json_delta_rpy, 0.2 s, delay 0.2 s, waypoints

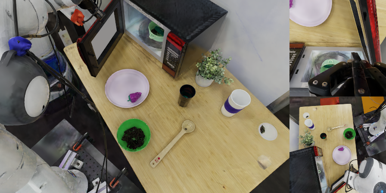R 579 324 345, 31 -1 -95, 9 100 2, 0. Camera 172 -264 940, 35 29 -89, 64 -77 0

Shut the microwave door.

{"arm": {"position": {"x": -50.7, "y": 103.6, "z": -4.5}, "rotation": {"roll": -0.3, "pitch": 4.7, "yaw": -6.9}}}
